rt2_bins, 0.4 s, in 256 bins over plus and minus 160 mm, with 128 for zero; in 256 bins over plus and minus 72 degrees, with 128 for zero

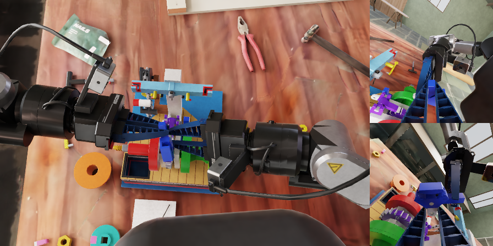R 319 5 237, 24 93 -27, 57 9 82, 19. L 320 21 278, -17 -98 -9, -83 9 55, 11. Camera 134 -7 775, 37 -3 -93, -7 -100 0

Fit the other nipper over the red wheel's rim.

0 126 121 130 128 128 128 181 128 128 128 128 128 128 255
